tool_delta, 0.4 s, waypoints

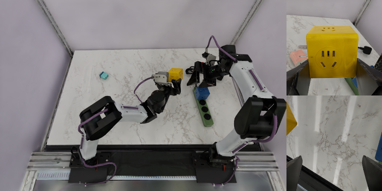R 249 681 457, -55 78 31, 84 52 16, 85. L 135 656 469, 41 -10 91, 84 -36 -42, 58. Camera 855, -2 87 50, 100 3 0

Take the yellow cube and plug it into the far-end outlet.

R516470487519517542500 L491496503502502498460
